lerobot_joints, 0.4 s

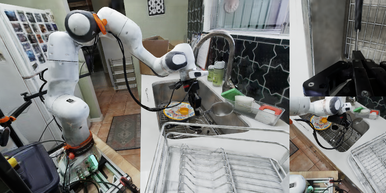R joints 6 17 -40 -116 -19 130 21, 460 -379 277, -22 -37 -90, 62 66 -42, 2. Camera -124 -642 697, 61 66 -44, 69 -72 -12
{"j1.pos": 6.2, "j2.pos": 17.4, "j3.pos": -39.5, "j4.pos": -116.4, "j5.pos": -18.7, "j6.pos": 129.7, "j7.pos": 21.1, "grip.pos": 3}

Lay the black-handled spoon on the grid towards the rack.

{"j1.pos": -2.0, "j2.pos": 40.1, "j3.pos": -31.8, "j4.pos": -106.9, "j5.pos": -10.2, "j6.pos": 133.5, "j7.pos": 20.7, "grip.pos": 0}
